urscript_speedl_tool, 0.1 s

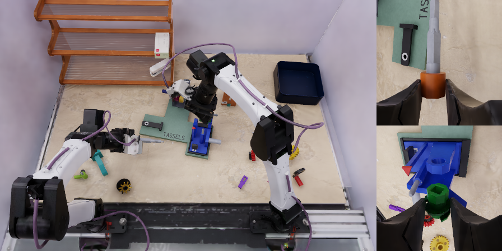R 67 822 488, -26 96 -8, 21 13 97, 32. L -190 885 427, 69 65 32, -5 48 -88, 30. Camera 966, 1 88 48, 100 -1 0

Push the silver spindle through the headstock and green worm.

speedl(in_tool([0.000, 0.000, 0.000, 0.00, 0.00, 0.00]), a=5) # right
rq_move(255) # right
speedl(in_tool([0.039, -0.124, 0.131, 0.69, 0.28, 0.90]), a=5) # left
rq_move(255) # left
